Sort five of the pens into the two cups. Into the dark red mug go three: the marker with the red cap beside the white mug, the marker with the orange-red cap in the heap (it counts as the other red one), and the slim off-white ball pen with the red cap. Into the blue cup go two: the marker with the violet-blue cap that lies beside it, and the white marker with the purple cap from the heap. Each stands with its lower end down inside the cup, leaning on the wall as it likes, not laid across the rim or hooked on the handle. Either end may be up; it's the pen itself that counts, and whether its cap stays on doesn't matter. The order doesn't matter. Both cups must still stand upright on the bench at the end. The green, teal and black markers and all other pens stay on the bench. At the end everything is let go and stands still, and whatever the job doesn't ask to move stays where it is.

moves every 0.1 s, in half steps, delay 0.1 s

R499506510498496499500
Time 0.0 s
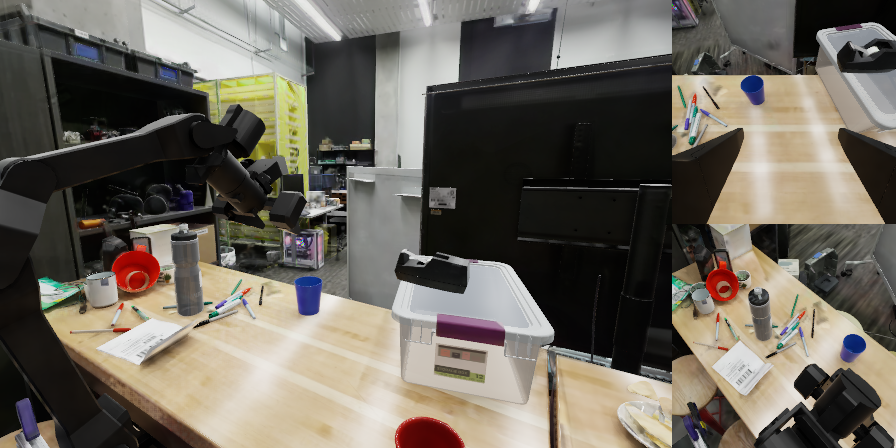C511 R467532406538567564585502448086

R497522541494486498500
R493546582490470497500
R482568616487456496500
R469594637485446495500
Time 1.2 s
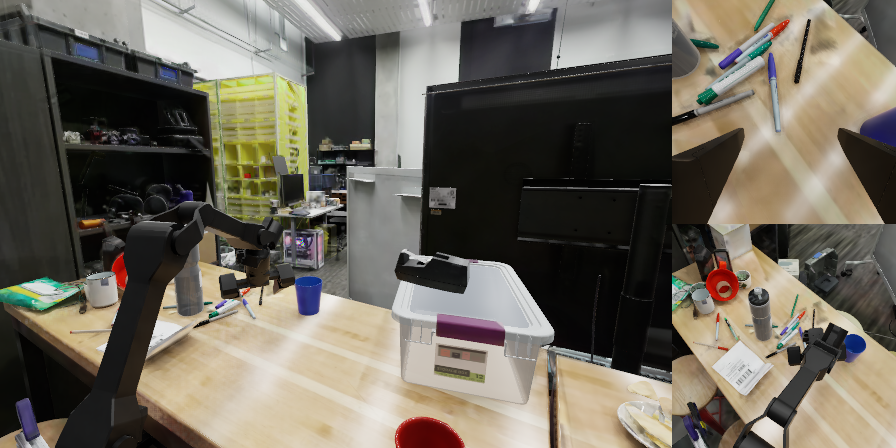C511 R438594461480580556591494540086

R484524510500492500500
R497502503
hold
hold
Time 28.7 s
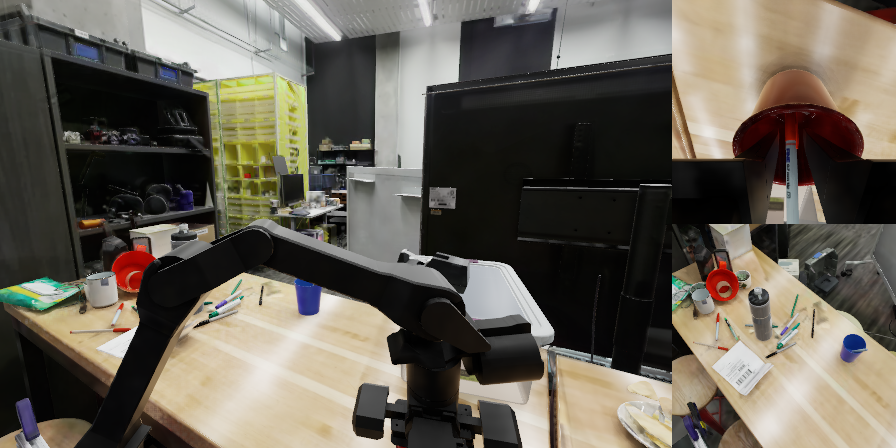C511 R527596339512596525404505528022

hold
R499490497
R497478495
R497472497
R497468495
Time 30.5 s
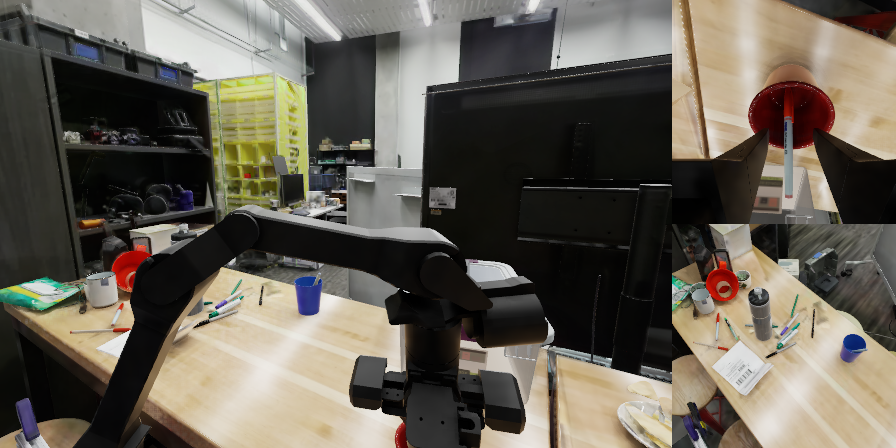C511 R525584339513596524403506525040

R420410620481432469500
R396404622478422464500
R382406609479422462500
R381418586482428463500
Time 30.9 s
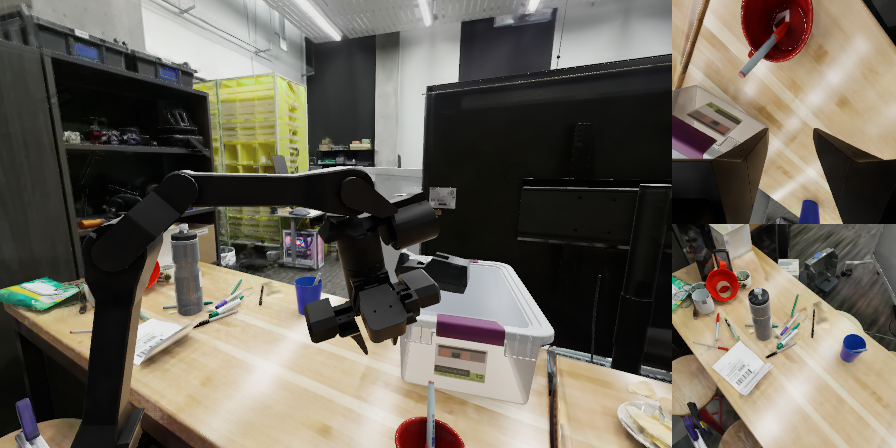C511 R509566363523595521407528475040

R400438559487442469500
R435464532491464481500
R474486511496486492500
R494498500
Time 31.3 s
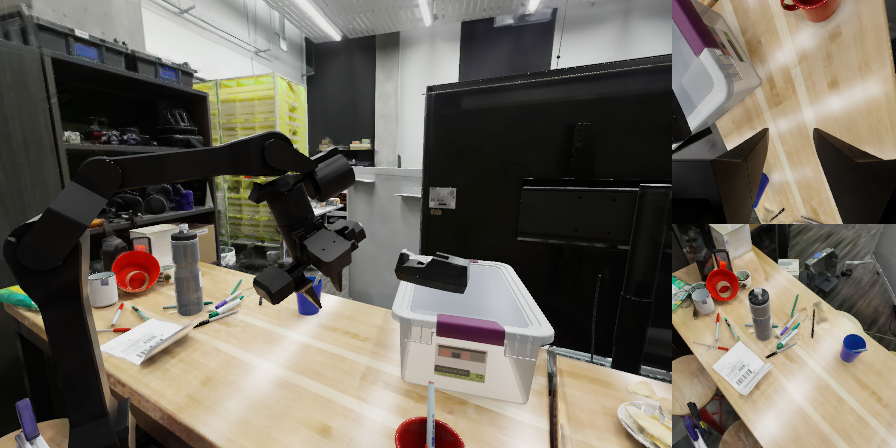C511 R493555374533592523428540443040

hold
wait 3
R504502508499496497500
R512502535497486495500
R521504574497470489500
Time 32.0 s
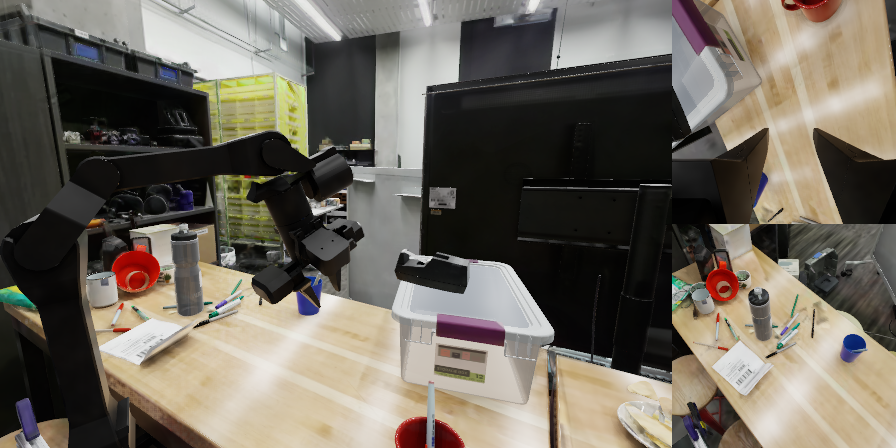C511 R493555375533591523430540441040

R525508615495454482500
R519516653493442477500
R506524688492432472500
R482534717493424468500
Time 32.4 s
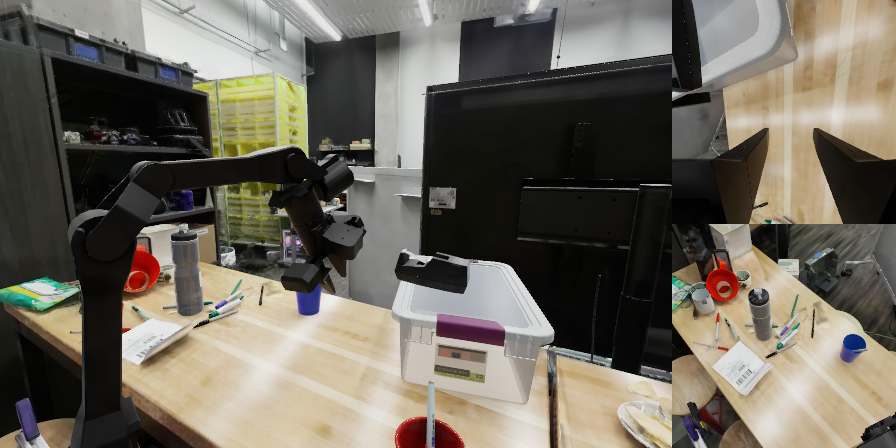C511 R497558401535588532459545421040

R451544736495420463500
R413554743497418461500
R374564741498418460500
R340570728502420461500
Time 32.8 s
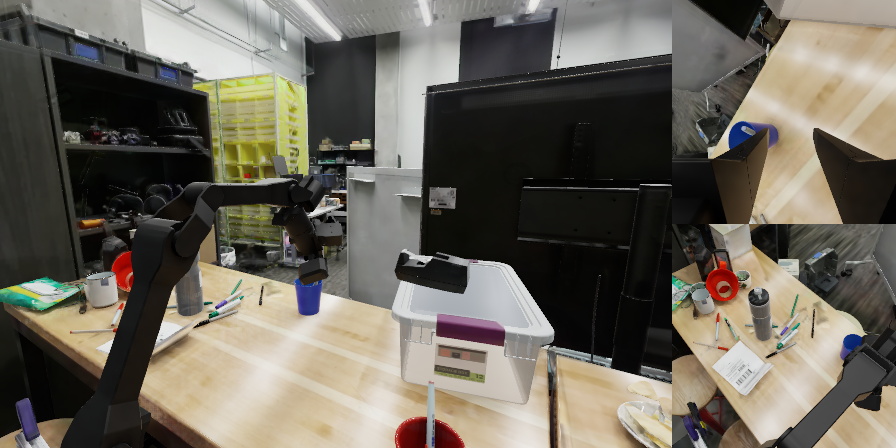C511 R484568448532581549519545413040

R313576705504422461500
R297578673506428462500
R293576636507436464500
R306568602509446471500
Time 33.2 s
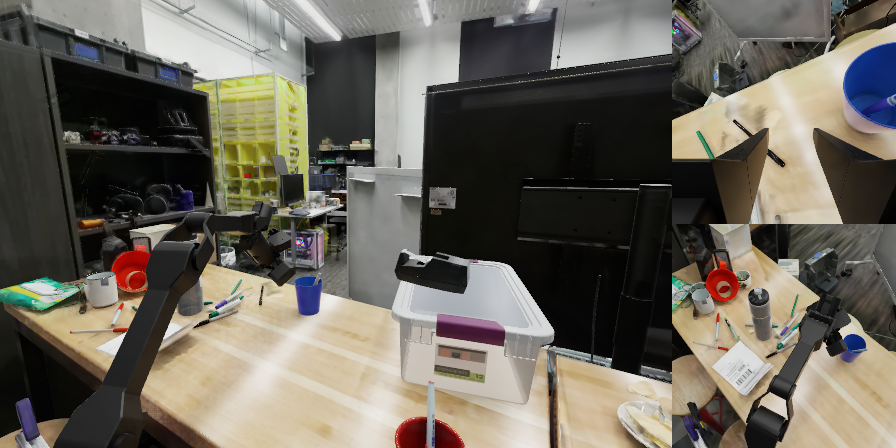C511 R446585487521573565572534439040

R335558572510456476500
R375544544508468482500
R426524523504480489500
R472510508501492496500
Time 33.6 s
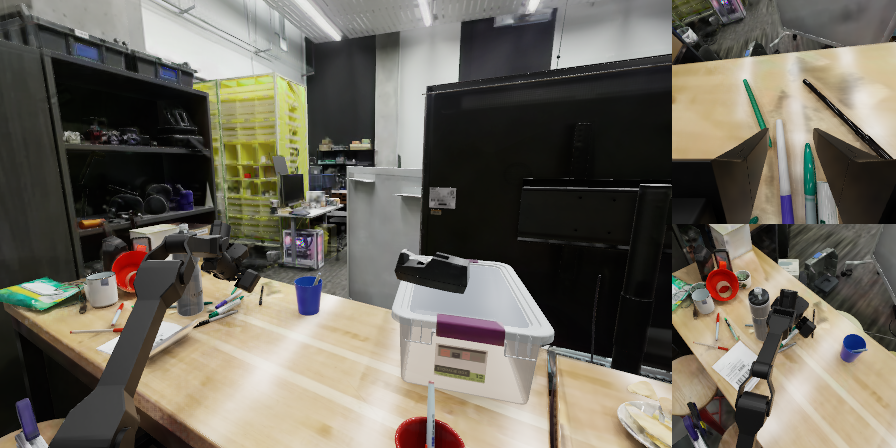C511 R415597500510567574590525465040

R497500503
hold
hold
hold
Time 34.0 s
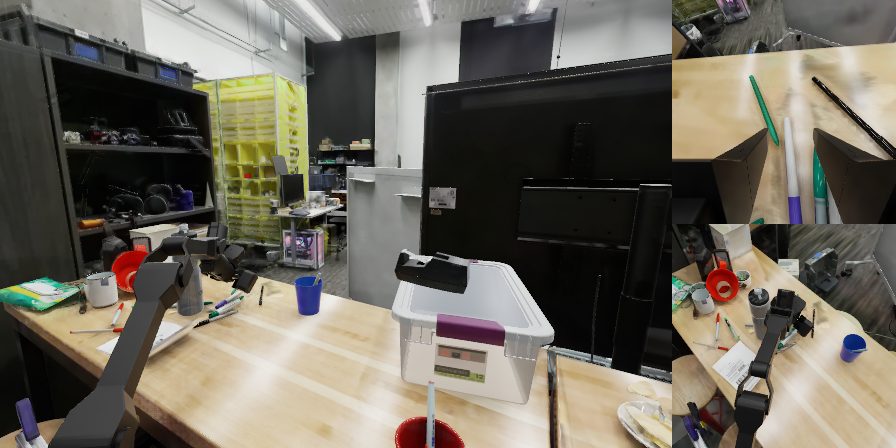C511 R414597501510566574591524466040

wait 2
R498510506499498496478
R497522510501496492478
R499528510501496490491
R499528510501496490509
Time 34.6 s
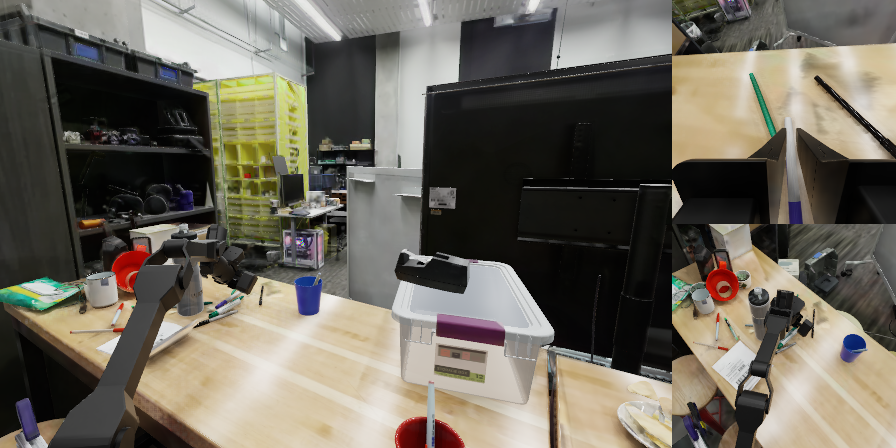C511 R413600502511566575593521469021

R499530508500498494500
R498528508
R494526506
R498522506
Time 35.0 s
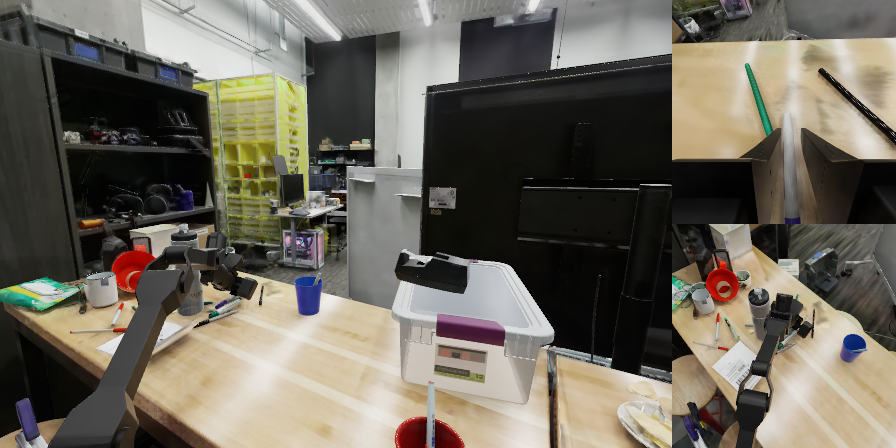C511 R413605503512565575594518470017

R499514502
R500504500
hold
hold
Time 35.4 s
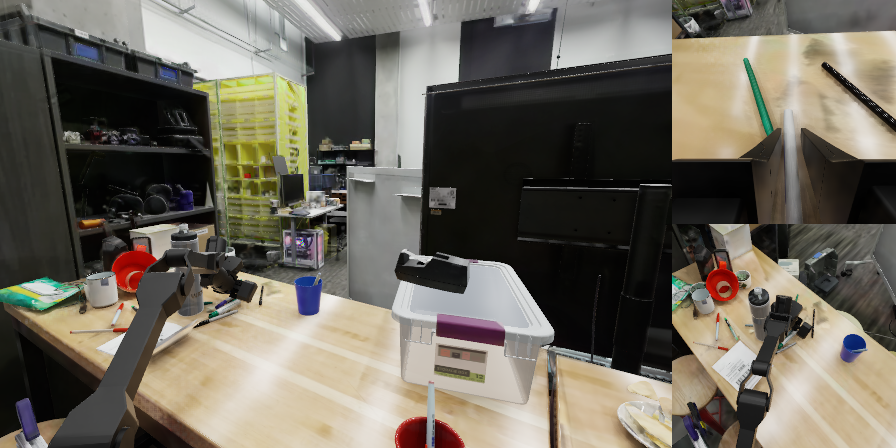C511 R412607503512565575594518470017

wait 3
R502502501500500500482
R500502500500500500482
R500502500500500500492
R500500500500500500492
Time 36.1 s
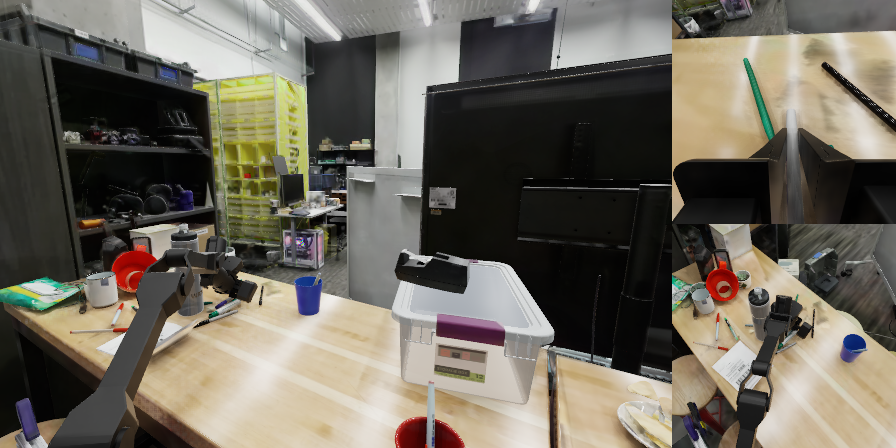C511 R412607503512565575594518470008

R500502500500500500492
R501490498
R502478494
R504470493
R506466494
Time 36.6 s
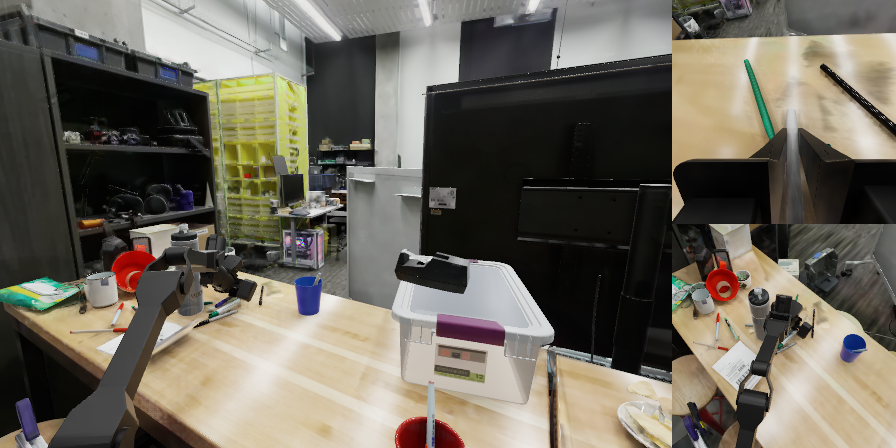C511 R413605503512565575594518470008

R504468493
R504468495
R504474495
R503484499
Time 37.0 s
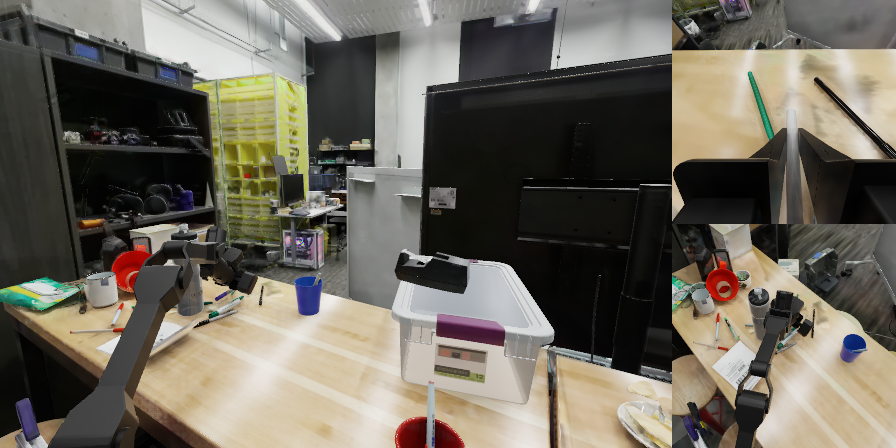C511 R414599502512565575594518469008

R500494500
hold
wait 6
R518500495498504499492
R562502482495514494493
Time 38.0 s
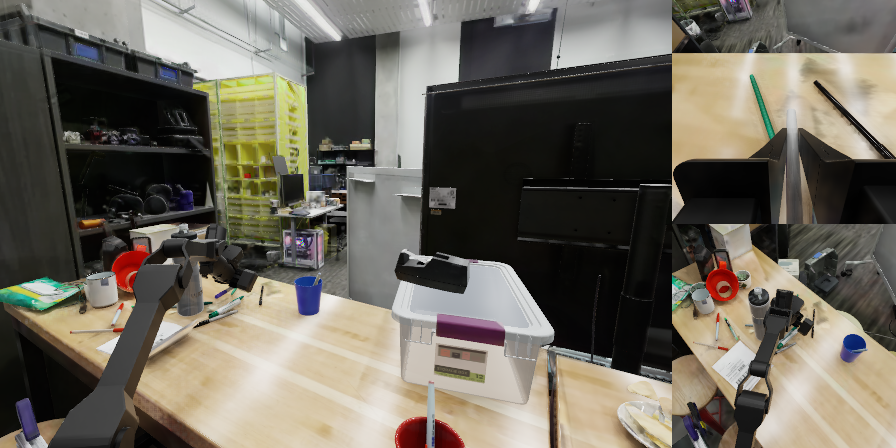C511 R414598502512565575594518469008

R614506458493526487493
R648508438493536483493
R649508426491536482492
R624506426492530487493
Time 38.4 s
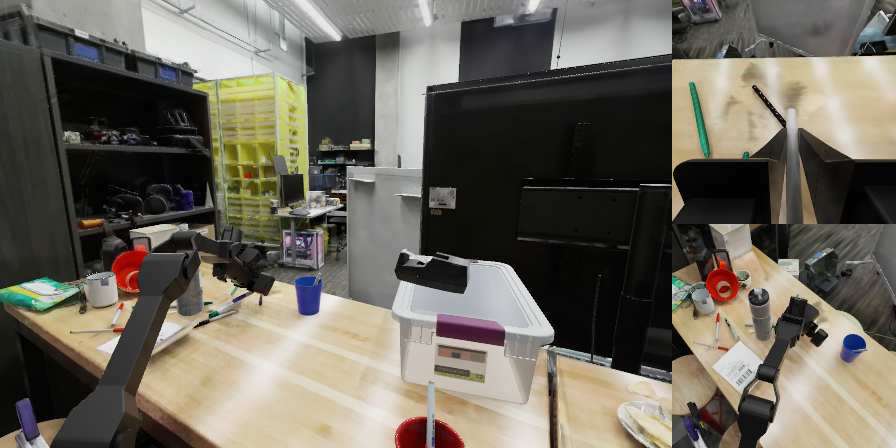C511 R440599490534567566586506450008

R580506446495520490493
R531502474497510495493
R504498495
hold
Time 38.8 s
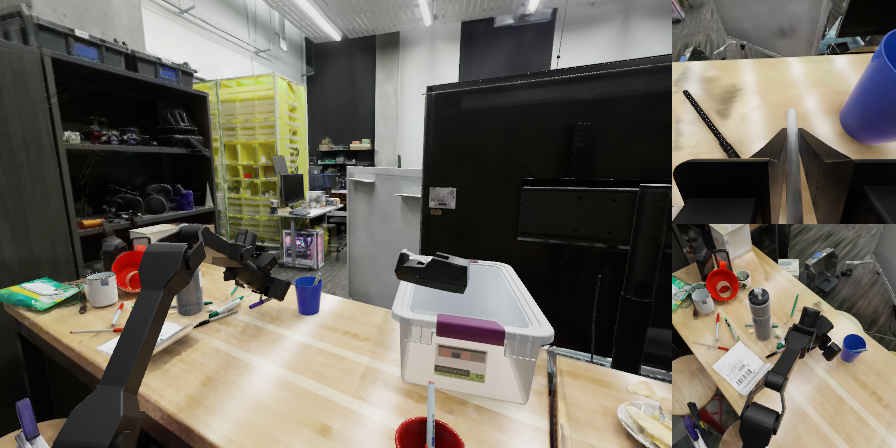C511 R450599483542567562582501443008

hold
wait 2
R502512501
R504522501
R502534501
